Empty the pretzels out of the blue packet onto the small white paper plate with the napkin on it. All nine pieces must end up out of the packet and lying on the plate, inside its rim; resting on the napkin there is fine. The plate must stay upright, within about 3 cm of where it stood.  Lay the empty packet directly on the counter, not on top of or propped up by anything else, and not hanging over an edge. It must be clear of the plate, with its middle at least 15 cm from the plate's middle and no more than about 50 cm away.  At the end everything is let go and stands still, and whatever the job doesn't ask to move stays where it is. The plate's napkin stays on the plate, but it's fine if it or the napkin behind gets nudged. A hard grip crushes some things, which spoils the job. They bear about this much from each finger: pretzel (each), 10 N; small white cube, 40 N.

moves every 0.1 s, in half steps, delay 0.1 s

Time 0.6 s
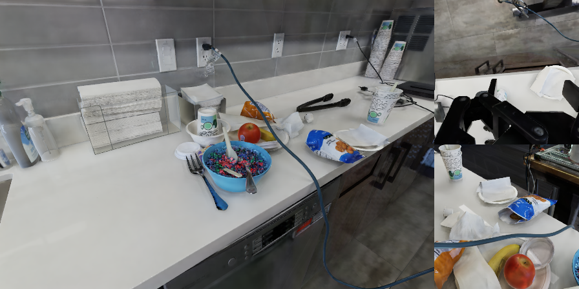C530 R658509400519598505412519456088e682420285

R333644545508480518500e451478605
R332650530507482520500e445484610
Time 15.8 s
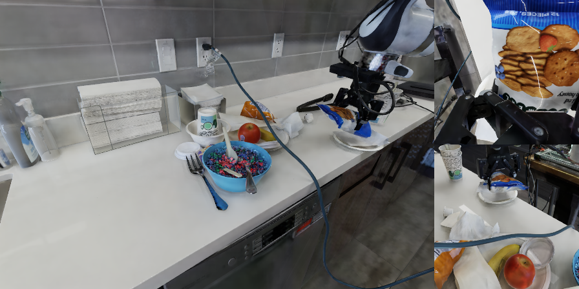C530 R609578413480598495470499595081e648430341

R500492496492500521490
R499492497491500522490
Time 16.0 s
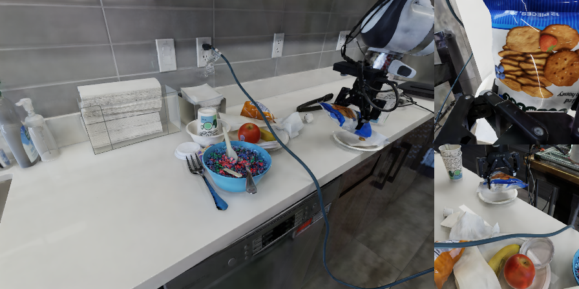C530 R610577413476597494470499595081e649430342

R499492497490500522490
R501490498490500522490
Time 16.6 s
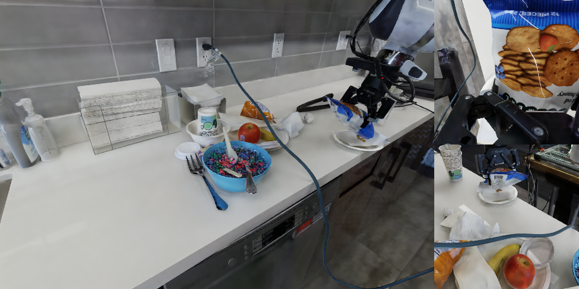C530 R612575412461591488469499595081e654429343

R496490509491502524490
R496490509490500526490
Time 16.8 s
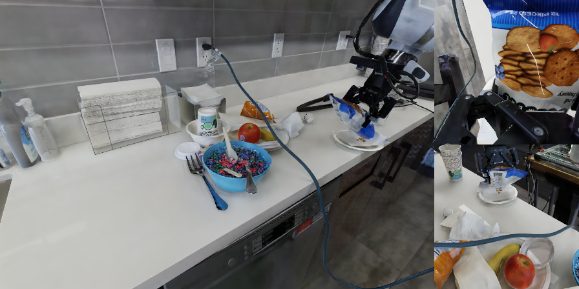C530 R612574412456589487469499595081e656429344

R496492511489500528490
R497492514489502530490
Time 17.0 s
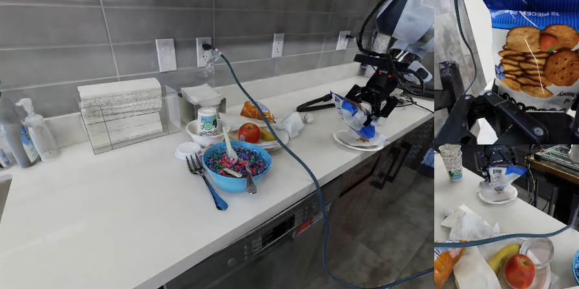C530 R613573412451586485469499595081e657429344

R499496515489502530490
R499498515488502532490
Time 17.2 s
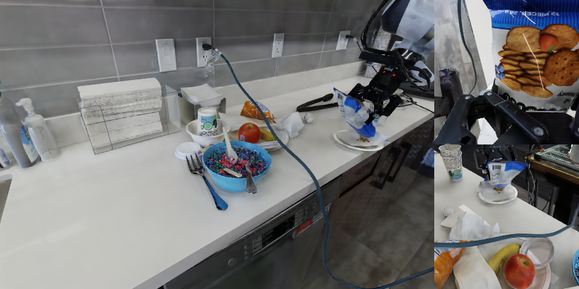C530 R613571412444581483469499595081e659429345

R498502516487502534490
R498502516485500535490
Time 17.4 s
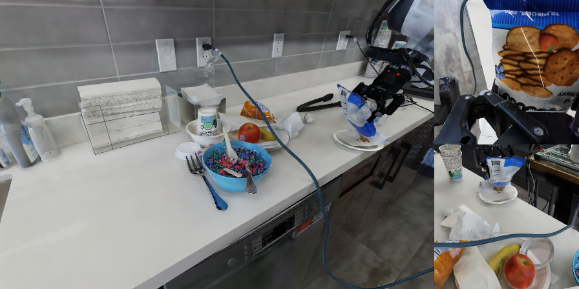C530 R614569412438576482469498595081e661430346

R499504519485500535490
R499504519485502533490
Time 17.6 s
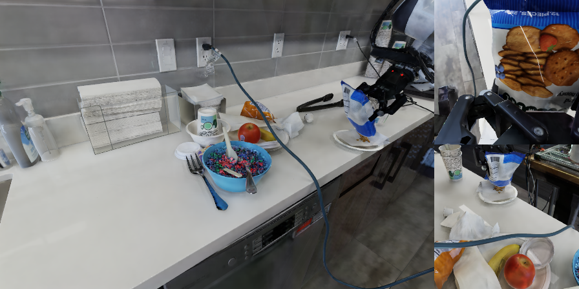C530 R614568412431570479469498595081e663431349

R498504521485502533490
R499502519486502531490
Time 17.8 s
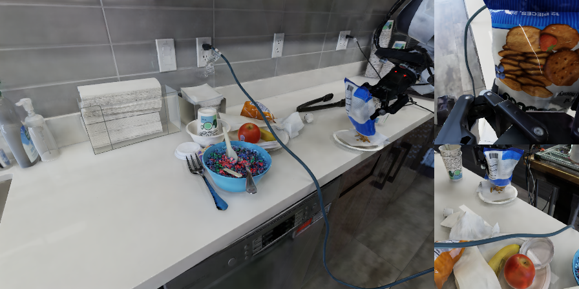C530 R615567412426563477469498595081e664432351

R499500519486500531490
R497486518490500522490
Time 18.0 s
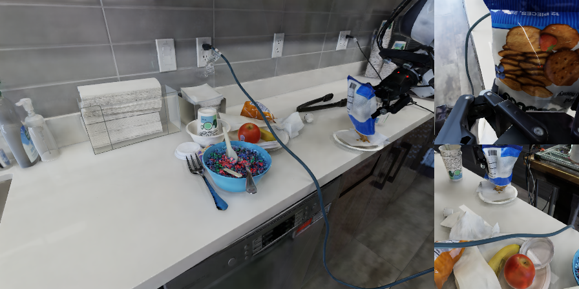C530 R615565412421557476469498595081e666434353

R495474518491502514490
R490476515496502499490
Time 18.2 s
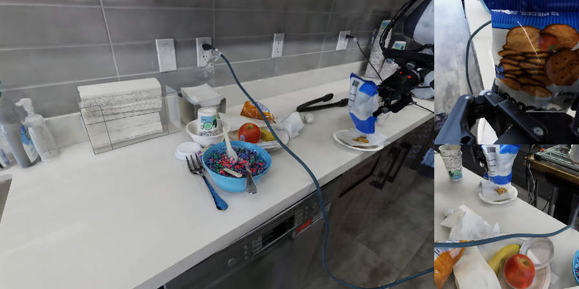C530 R616564413419553475469498595081e667434354

R487480512499502487490
R487484506500504477490
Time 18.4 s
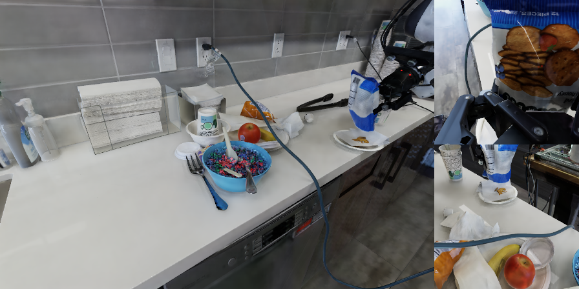C530 R615562414419553476469497595081e667434353

R489492500501504468490
R492498493503504465490
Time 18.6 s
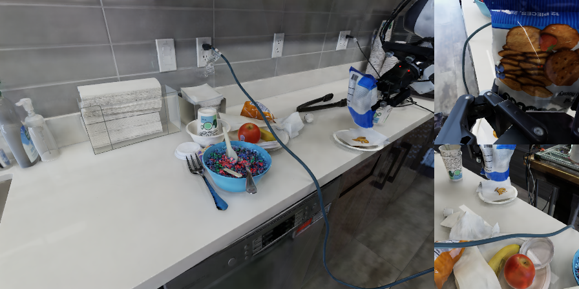C530 R614560415421558477470496595081e666432351

R494500489503504465490
R498502489504506463490
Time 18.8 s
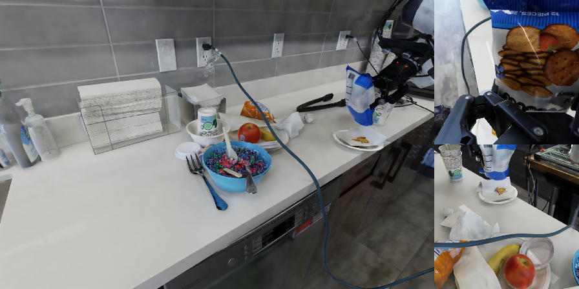C530 R613559415426564479470496595081e665430347

R500504489504506463490
R502504490504506461490
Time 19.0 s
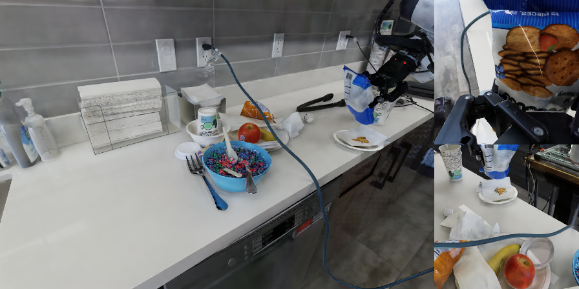C530 R612559415431570481470497595081e664428344

R501506492504506461490
R501506492504506461490
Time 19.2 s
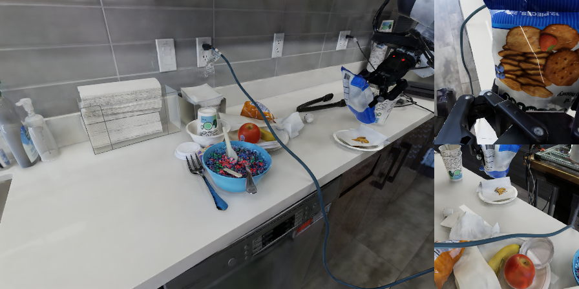C530 R612559415437576483470497595081e663426341

R500506494504508461490
R500506494507508460490
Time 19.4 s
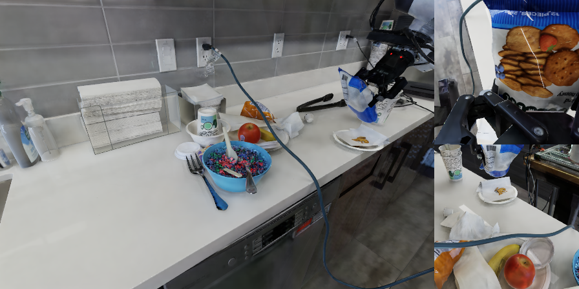C530 R612559415444581484470498596081e662425338

R500508496507508460490
R500508496508508458490
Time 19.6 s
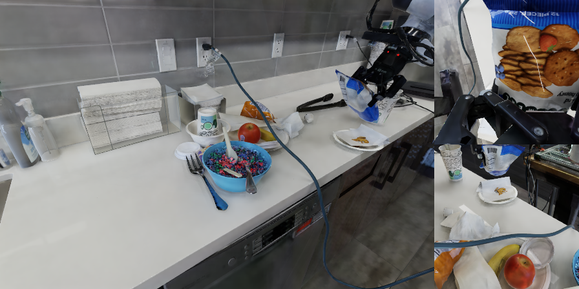C530 R612559415452587487471498596081e661424336

R499508497509508459490
R498508499509508459490
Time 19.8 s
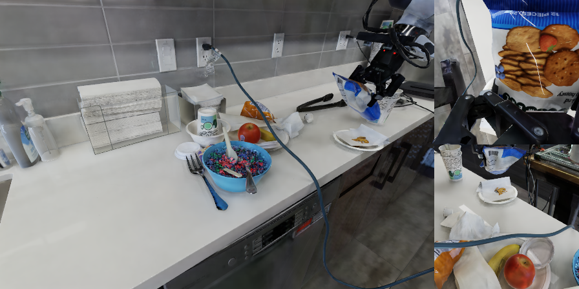C530 R612559414461591489471499596081e661423334

R498508499509508459490
R499510502509508459490
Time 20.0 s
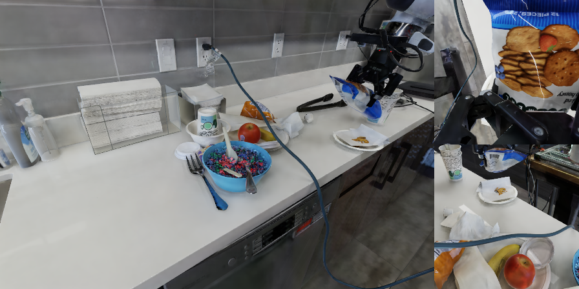C530 R612559414471595492472500596081e660423332

R501510503512510457490
R502512505512510457490
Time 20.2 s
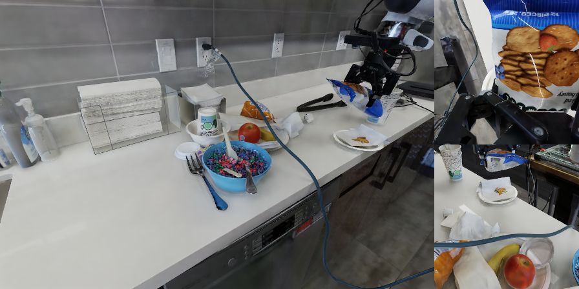C530 R612560414481598494472500596081e659423332

R504512506513510456490
R503512508513508456490
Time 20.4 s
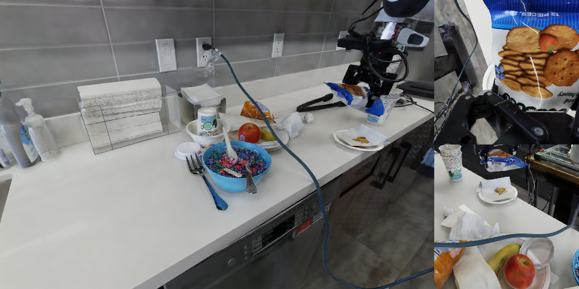C530 R612560414492600497473501596081e658423331

R504514512513508456490
R505514515512508453490
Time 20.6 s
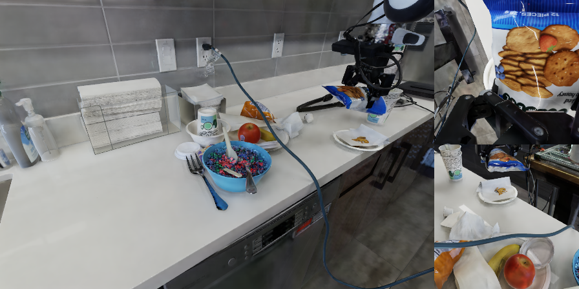C530 R613561413502600501474500596081e657423331

R505518519510510450490
R506520524512510447490
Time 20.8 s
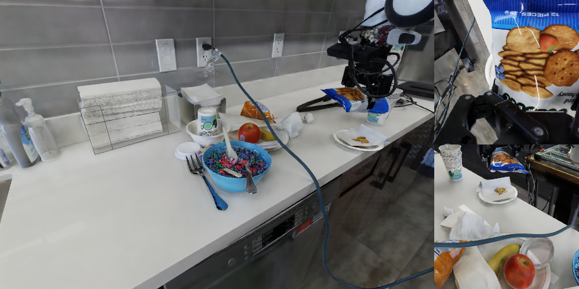C530 R614560412514599504475500597081e655423331

R504524527513510445490
R500522528511508461490
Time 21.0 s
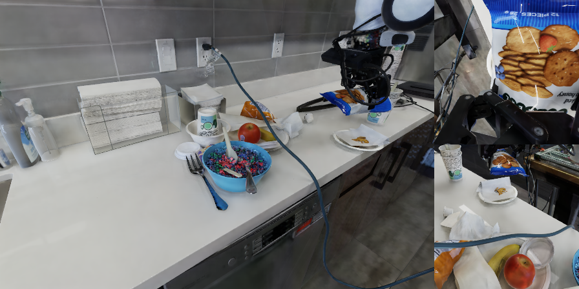C530 R615561412526596506476501597081e652424332

R496520528507506475490
R497516529505504487490
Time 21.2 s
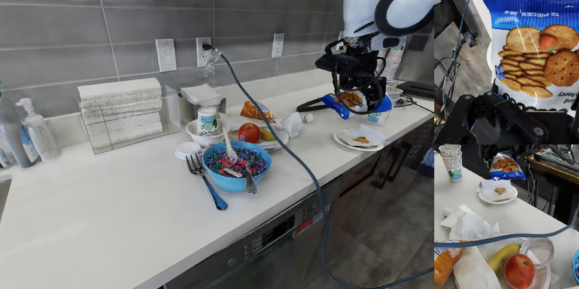C530 R615562413533594507477501597081e650426333

R501512526504504491490
R500510523503504493490
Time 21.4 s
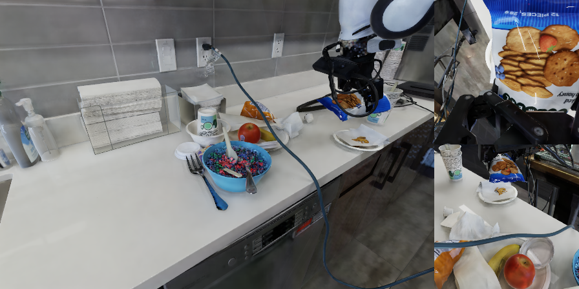C530 R615562413534594507477501597081e649426334

R497508520503502493490
R494510515502502494490
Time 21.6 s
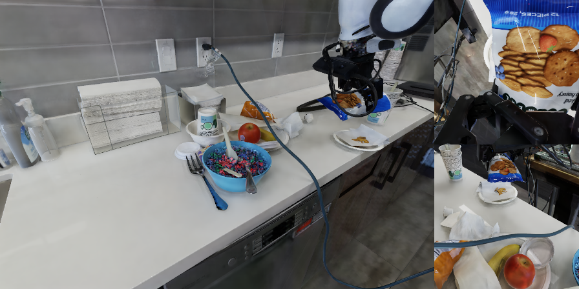C530 R616562415535593507478500598081e648427335

R492510510
R496508505
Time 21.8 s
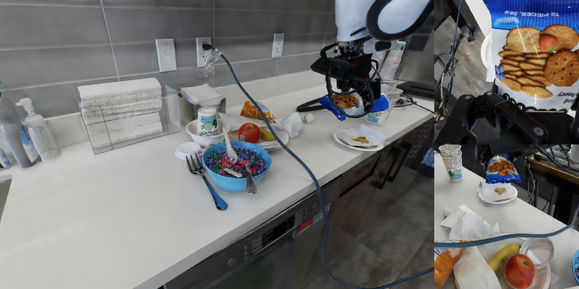C530 R615563416536593508479500598081e647427335

hold
hold
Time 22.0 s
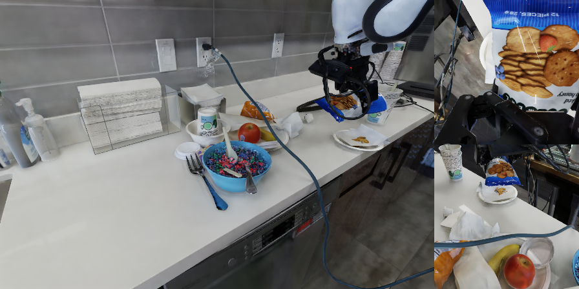C530 R614564416537593508479500598081e646428336

R503496499
R501494496
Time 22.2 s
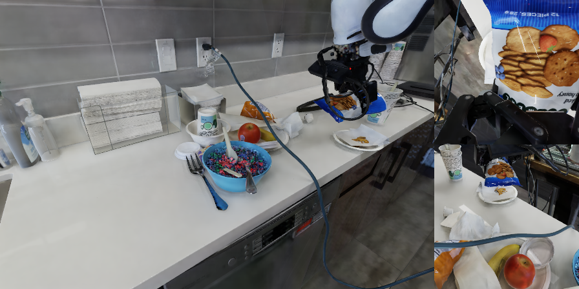C530 R615564416537593508479500598081e646428336

R501496496
R501496496
R501496496
R501496496
R501496496
R501496496
R501496496
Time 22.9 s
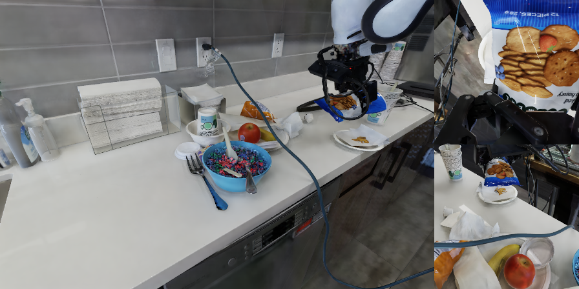C530 R615564416537593508479500598081e646428336

R501498496
R502500494
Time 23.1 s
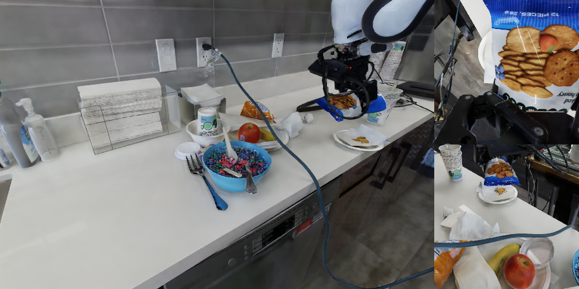C530 R615563417537593508479500598081e646428336

R502500494
R502502494
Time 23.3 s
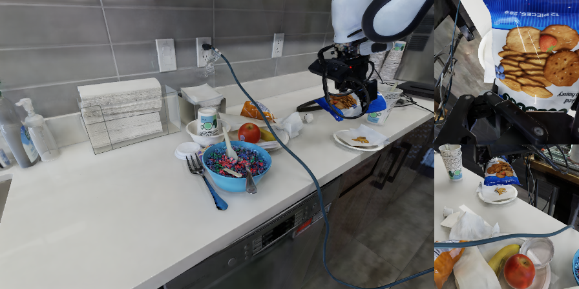C530 R615563416537593508479500598081e646428336

hold
hold
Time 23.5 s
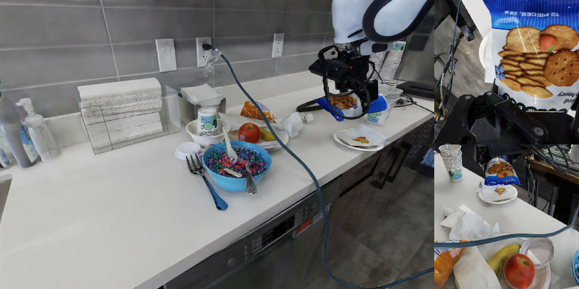C530 R615563416537593508479500598081e646428336

hold
hold
